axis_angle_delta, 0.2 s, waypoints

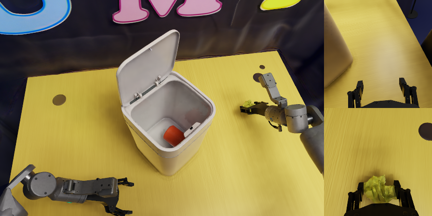R 578 -368 51, 65 13 -75, 19 -98 0, 59. L 270 131 130, -10 -79 -61, -99 13 0, 72. Camera 122 51 891, 51 -7 -86, -13 -99 0

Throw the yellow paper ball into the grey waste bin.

right position: -2.1 -0.4 4.9; rotation: -0.45 -0.64 0.62 0.4; gripper: 5.2
left position: 0.0 0.0 0.0; rotation: 0.65 0.50 -0.57 0.1; gripper: 7.2
